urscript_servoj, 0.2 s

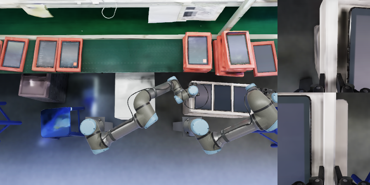R joints -149 -144 -94 -31 94 -55, 244 -1024 -178, 9 -1 -100, -6 -100 0, 19. L joints -151 -166 -47 -47 86 -59, 290 -453 -186, 4 -21 -98, -5 -98 21, 21. Camera 10 14 1652, 16 1 -99, 0 -100 -2
servoj([-2.5967, -2.5125, -1.6391, -0.5333, 1.6324, -0.9643]) # right
rq_move(201) # right
servoj([-2.6428, -2.8963, -0.8196, -0.8126, 1.4949, -1.0299]) # left
rq_move(194) # left

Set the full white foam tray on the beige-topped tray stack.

servoj([-2.6034, -2.5300, -1.6176, -0.5428, 1.6325, -0.9703]) # right
rq_move(254) # right
servoj([-2.6473, -2.9212, -0.7768, -0.8330, 1.4979, -1.0338]) # left
rq_move(255) # left
